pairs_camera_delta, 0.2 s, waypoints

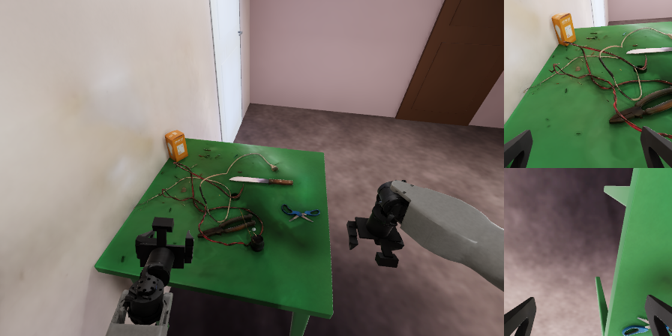R 335 230 723, 0 76 65, -99 -9 9, 89. L -220 179 675, -8 -36 93, 99 10 12, 89. Base. Camera 805, 0 -76 -65

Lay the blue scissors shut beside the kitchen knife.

R: rotation rx=-0.1 ry=+0.0 rz=+0.0 | base forward=+10 left=+1 turn_left=+0.2
